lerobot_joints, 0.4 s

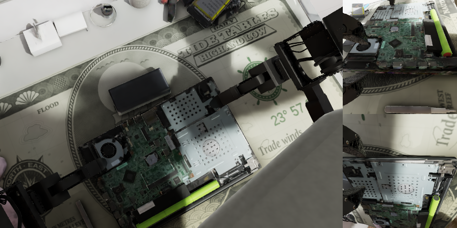R joints -25 -60 43 -103 71 -54 11, 335 -132 64, 10 68 -73, -19 73 65, 57. L joints -35 79 -71 -113 -64 -27 -3, 314 179 61, 21 -65 -73, 7 75 -65, 57. Camera 162 67 870, 23 -10 -97, -41 -91 0
{"right_j1.pos": -24.5, "right_j2.pos": -59.7, "right_j3.pos": 43.3, "right_j4.pos": -103.4, "right_j5.pos": 70.9, "right_j6.pos": -53.8, "right_j7.pos": 11.1, "right_grip.pos": 61, "left_j1.pos": -35.2, "left_j2.pos": 79.2, "left_j3.pos": -71.3, "left_j4.pos": -113.3, "left_j5.pos": -63.9, "left_j6.pos": -27.4, "left_j7.pos": -3.4, "left_grip.pos": 62}

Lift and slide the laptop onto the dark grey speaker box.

{"right_j1.pos": -23.7, "right_j2.pos": -60.1, "right_j3.pos": 42.6, "right_j4.pos": -105.1, "right_j5.pos": 70.7, "right_j6.pos": -53.4, "right_j7.pos": 9.6, "right_grip.pos": 60, "left_j1.pos": -34.9, "left_j2.pos": 79.9, "left_j3.pos": -71.1, "left_j4.pos": -115.6, "left_j5.pos": -63.6, "left_j6.pos": -26.2, "left_j7.pos": -3.2, "left_grip.pos": 60}
